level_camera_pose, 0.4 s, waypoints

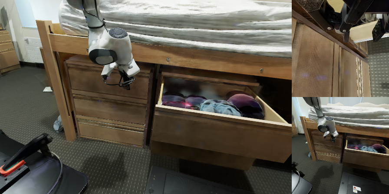R -75 356 774, 8 86 50, -12 50 -86, 45. Camera -126, 3 48 87, 100 -7 0
R481589444508586550488550414045

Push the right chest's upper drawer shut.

R491588400505591541489541410045
